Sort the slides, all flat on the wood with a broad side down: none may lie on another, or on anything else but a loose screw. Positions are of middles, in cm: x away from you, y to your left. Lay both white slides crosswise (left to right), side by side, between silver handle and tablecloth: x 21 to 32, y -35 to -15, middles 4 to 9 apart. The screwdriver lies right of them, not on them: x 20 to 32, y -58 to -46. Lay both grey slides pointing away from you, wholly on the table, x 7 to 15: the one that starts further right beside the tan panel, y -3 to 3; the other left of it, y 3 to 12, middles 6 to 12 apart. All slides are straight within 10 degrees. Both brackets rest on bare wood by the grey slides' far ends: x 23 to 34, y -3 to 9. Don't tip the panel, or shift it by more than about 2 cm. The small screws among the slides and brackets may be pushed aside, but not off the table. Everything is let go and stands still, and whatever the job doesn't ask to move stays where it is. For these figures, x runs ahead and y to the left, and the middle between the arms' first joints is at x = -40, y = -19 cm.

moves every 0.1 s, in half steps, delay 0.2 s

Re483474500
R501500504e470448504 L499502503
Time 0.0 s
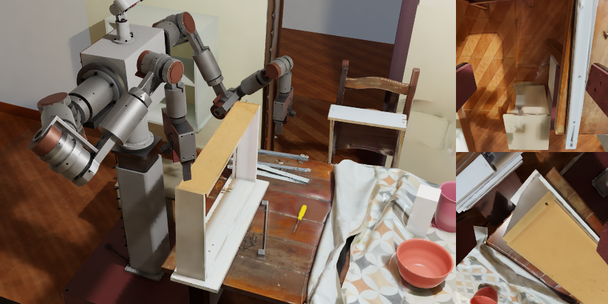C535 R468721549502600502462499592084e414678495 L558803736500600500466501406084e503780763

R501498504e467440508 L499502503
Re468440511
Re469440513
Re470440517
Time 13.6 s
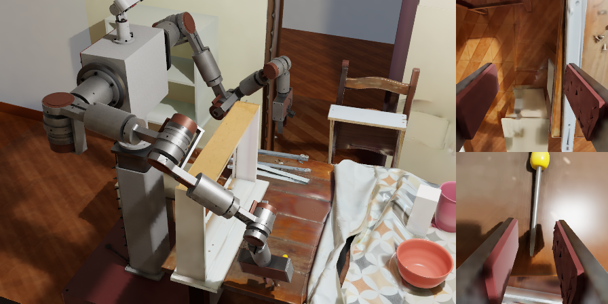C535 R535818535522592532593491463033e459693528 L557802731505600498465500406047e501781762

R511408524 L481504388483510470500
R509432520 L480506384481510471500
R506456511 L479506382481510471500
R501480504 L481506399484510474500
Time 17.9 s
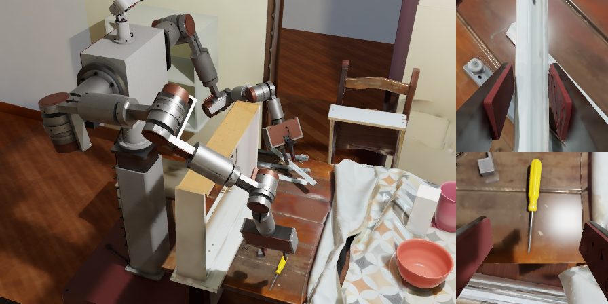C535 R537795540522592532593491463060e457675530 L565810680528585455411505455026e499783771

L531494391502546489490
L519496381500538489490
L509498376499536492490
L506500375499532492490
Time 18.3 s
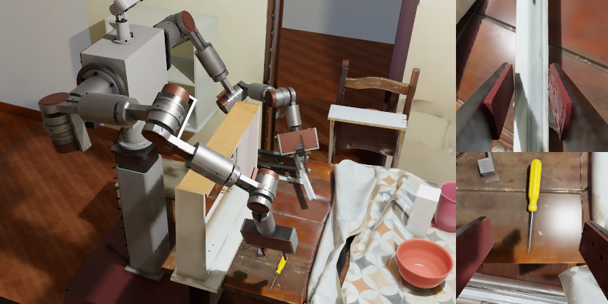C535 R537795540522592532593491463060e457675530 L574809660517584449401514492026e514770761

L504500373499532492490
L504500375499532492490
L503504389497528492490
L501508402498524494490
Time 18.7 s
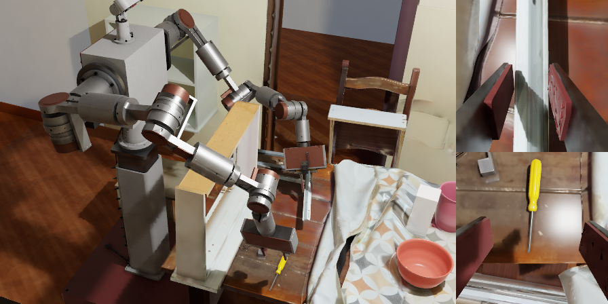C535 R537795540522592532593491463060e457675530 L575811633508584446404521518026e520758740

L501528438499514496490
L501540466499506498490
L499540485e500470470
L499530496e502482489
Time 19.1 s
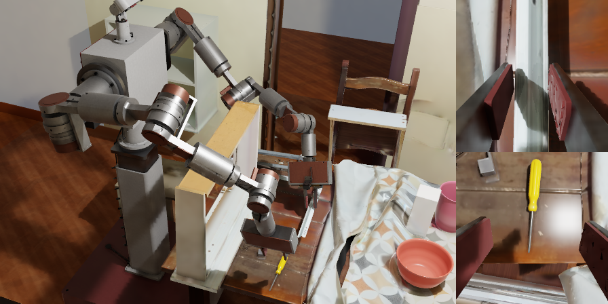C535 R537795540522592532593491463060e457675530 L576816616504583444409525532026e521745721

L502514499500500500517
L500502500500500500517
L500498500500500500510
hold
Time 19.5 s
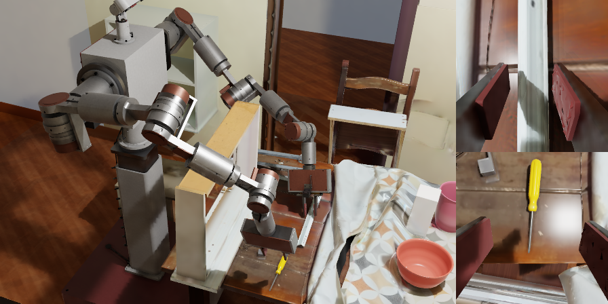C535 R537795540522592532593491463060e457675530 L576821615503583445409525533037e520742718

hold
hold
hold
hold
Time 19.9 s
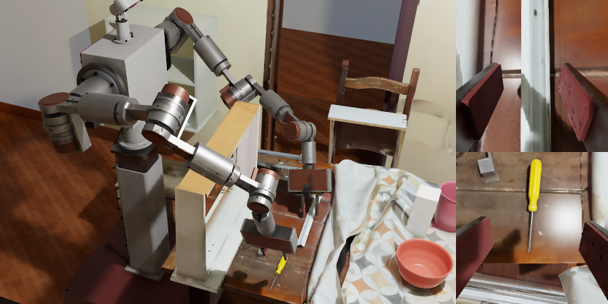C535 R537795540522592532593491463060e457675530 L575821615503583444409525533042e520742718

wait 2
L499486498
L500472500
L500454513500498500500
L501440525501494502500
L500456559502484506511
L499480592503476508511e522548609
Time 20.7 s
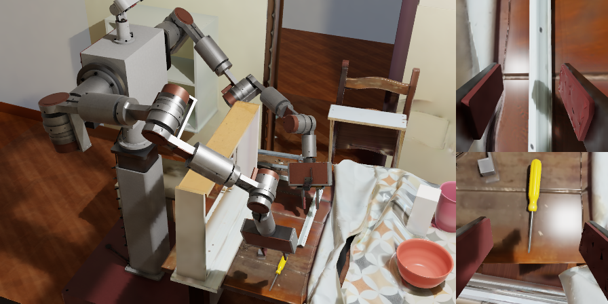C535 R537795540522592532593491463060e457675530 L575812616503583444408524531042e522744724

L500492613503472509500e515550620
L500498623504468511500
L498500626504468511500
L498498626504468511500
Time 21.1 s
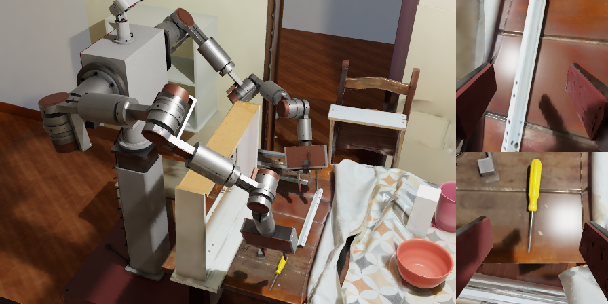C535 R537795540522592532593491463060e457675530 L574806635508584447402517513053e526753744

L498498624504468511500
L495498623504468511500
L484498616501460510500e463542581
L476500611500454511500e452548573
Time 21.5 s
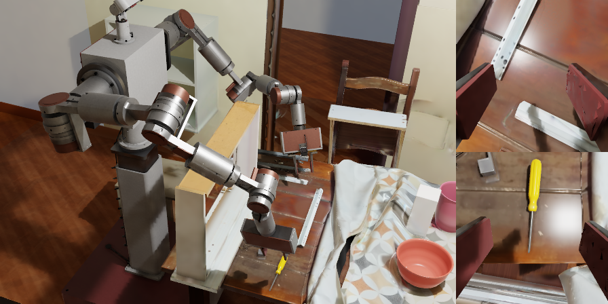C535 R537795540522592532593491463060e457675530 L574805662513586451401508488053e523761766

L459504581497450510500
L444506552494448508500
L429508521491448505500
L424510502491446503500
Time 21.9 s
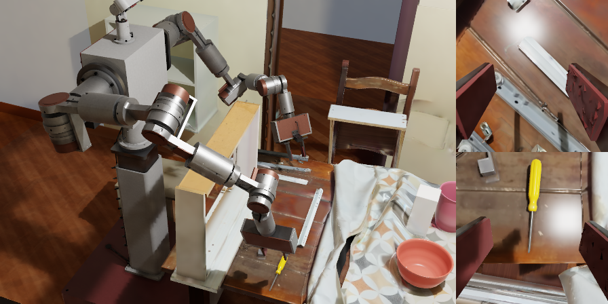C535 R537795540522592532593491463060e457675530 L568805682523587456412499452053e512771779

L427510492492452503500
L435508491492458503500
L442520497497472499500
L448534504503484497500
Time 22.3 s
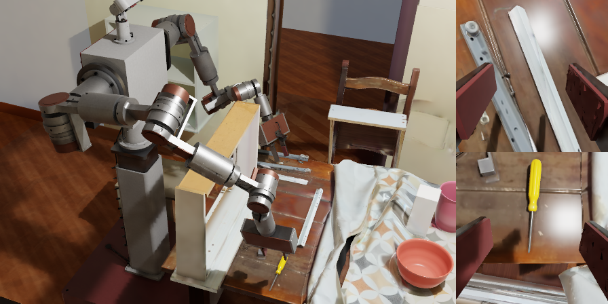C535 R537795540522592532593491463060e457675530 L553806683537585462438492422053e496785775

L462532507504492499500
L476528509506498500500
L489516504
L498504501
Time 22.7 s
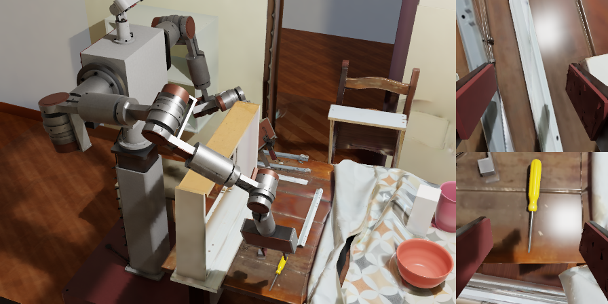C535 R537795540522592532593491463060e457675530 L543812684542585468447494415053e486791772

hold
hold
L505508496498504501500
L509518490498508501500
L509532490500506500500
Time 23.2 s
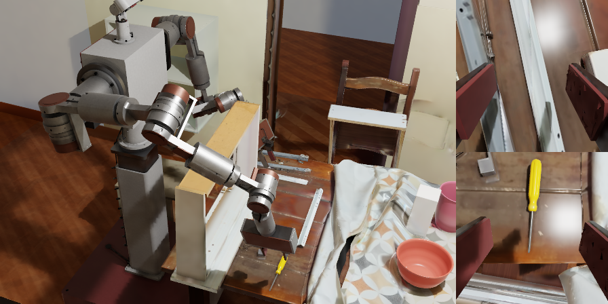C535 R537795540522592532593491463060e457675530 L543813684542585468447495415053e485791773

L508540493500504500500
L502536495
L499526498
L499514504500494500478
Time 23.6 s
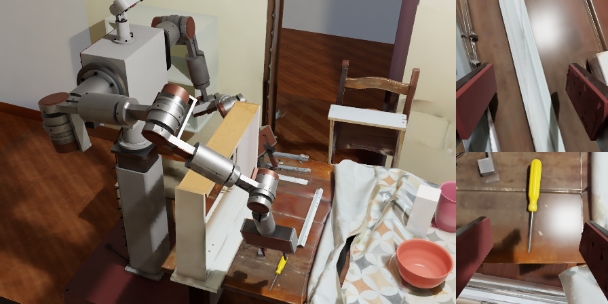C535 R537795540522592532593491463060e457675530 L544820682541585466444494418053e484791774

L503504508500486500478
L503502509500482500492
L503502509500478500500
L503500509500480500500
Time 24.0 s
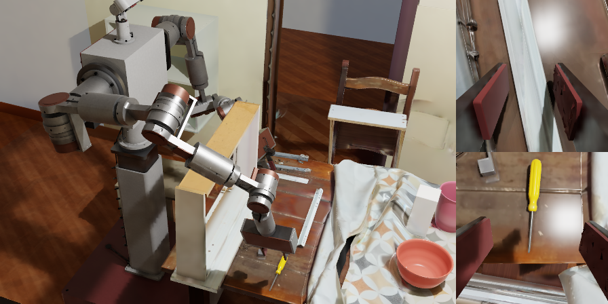C535 R537795540522592532593491463060e457675530 L545823683543585469449494414033e482792774

L501500508500484500500
L499502504500492500468
L500500500500500500469
L500500500500500500475
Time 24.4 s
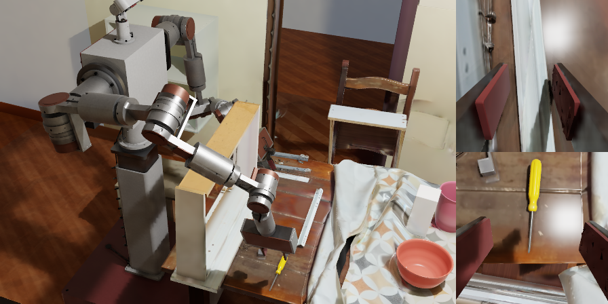C535 R537795540522592532593491463060e457675530 L545823685546585475461494408029e478794770

L500500500500500500475
L500500500500500500475
L501484502496500501490
L501468504494500502490
L503464503494500502490
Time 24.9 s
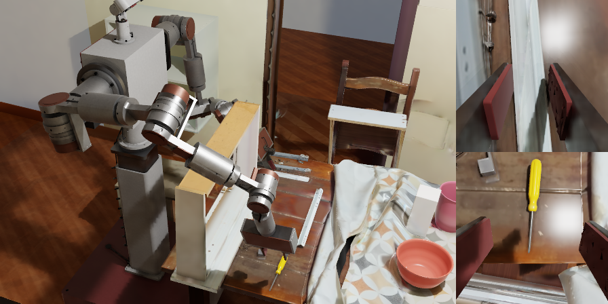C535 R537795540522592532593491463060e457675530 L545822685546585475462493408026e478794770

L503464503494500502490
L501478502
L500494500
hold
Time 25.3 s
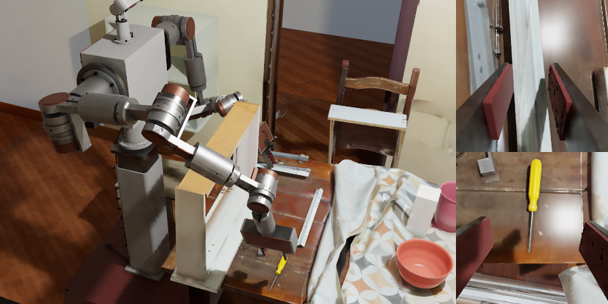C535 R537795540522592532593491463060e457675530 L545816686545585471462489408026e479794770

hold
L508498499500508500490
L516496498500514500490
L535490498501528497490
L550486497503542497490
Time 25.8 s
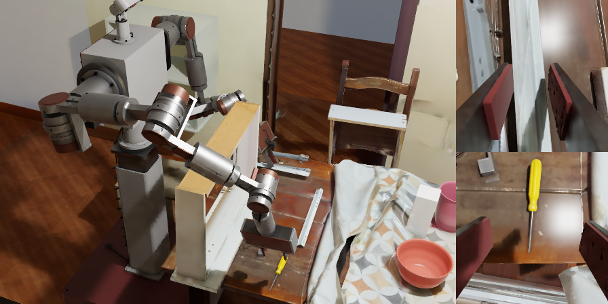C535 R537795540522592532593491463060e457675530 L546815685543585469458489410026e482792772

L563482497503550497490
L568480495503558497490
L562480484503558497490
L558480473502556495490
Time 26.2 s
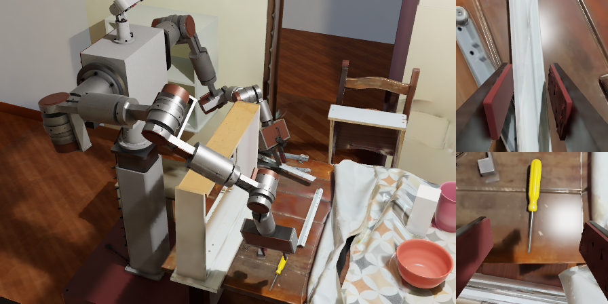C535 R537795540522592532593491463060e457675530 L557813684532585458429492430026e497783780

L548484449502556493490
L533486427502556495490
L515492399501554496490
L503494378500552494490
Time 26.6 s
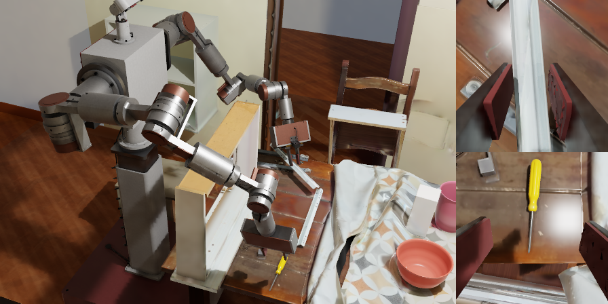C535 R537795540522592532593491463060e457675530 L568810676515585450405498469026e515769780

L490498372500546494490
L483498370498540494490
L479500370498538494490e507462370
L479500370498538494490e499450360
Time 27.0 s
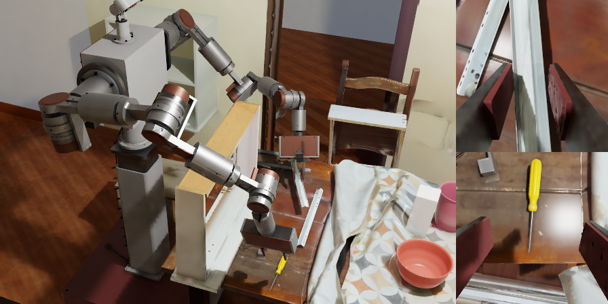C535 R537795540522592532593491463060e457675530 L568810651499585448400503507026e525758758

L481506381498536494490
L482508392498532494490
L487526428499520498490
L491540458500510500490
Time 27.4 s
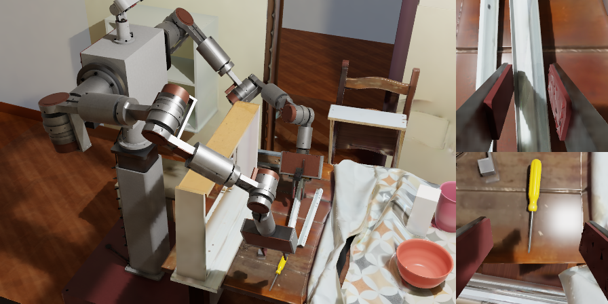C535 R537795540522592532593491463060e457675530 L564813625488585449407508535026e525747731

L496540482
L498530494
L499516498499500498514
L499502498500500500512e502504506
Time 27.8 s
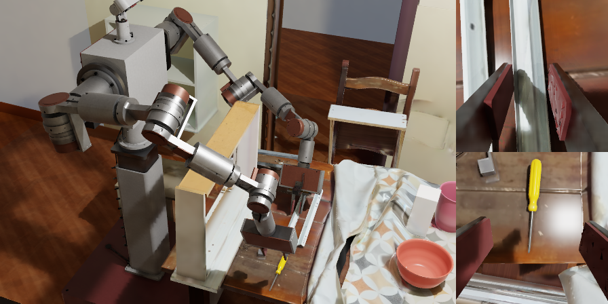C535 R537795540522592532593491463060e457675530 L563821618485586451410509542026e521737715

L499498498500500500506
Le505502507
hold
hold
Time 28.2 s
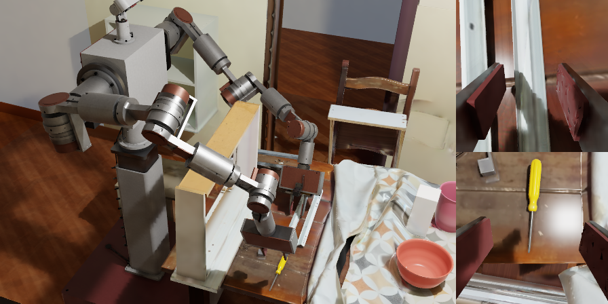C535 R537795540522592532593491463060e457675530 L563821617486585450410510542038e520736714

hold
hold
hold
hold
